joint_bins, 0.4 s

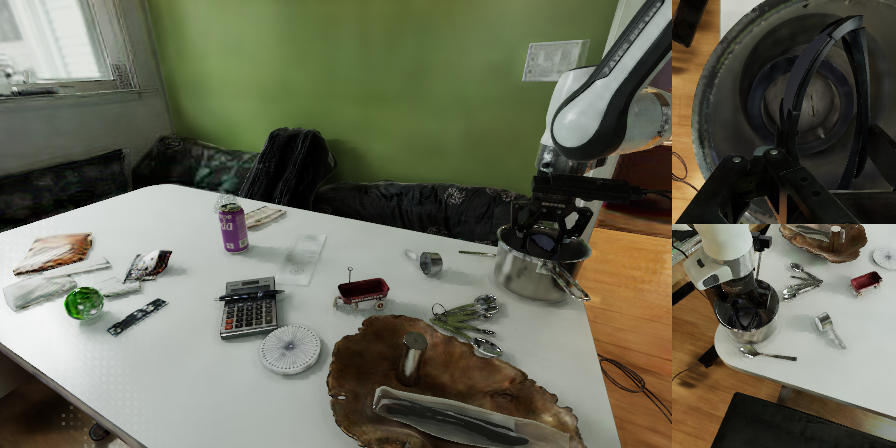R joints -16 15 -1 -144 2 160 40, 442 -144 86, -1 0 -100, 87 50 0, 60. Camera 237 572 434, 71 -56 -43, -63 -78 -2

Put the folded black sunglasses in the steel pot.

128 138 128 129 129 137 127 61
